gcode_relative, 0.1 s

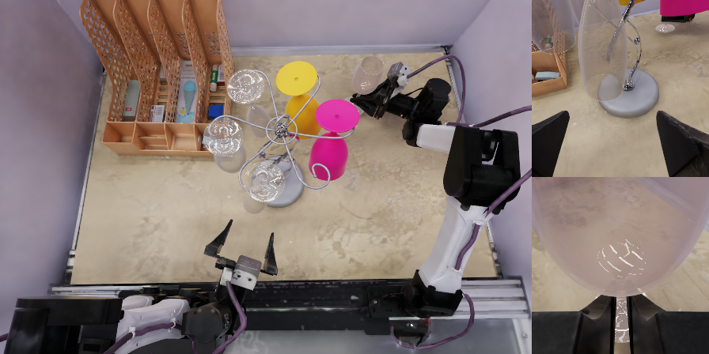R 548 -228 64, 50 86 -8, 86 -50 -2, 9. L 158 72 155, 95 -32 3, -31 -94 -10, 88. Camera 74 32 801, 31 1 -95, -2 -100 -1

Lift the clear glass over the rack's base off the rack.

T1 G91 G1 X0.2 Y0.3 Z0.2 A0.0 B0.0 C0.0 S0.0
T2 G91 G1 X0.0 Y0.0 Z0.0 A0.0 B0.0 C0.0 S88.6
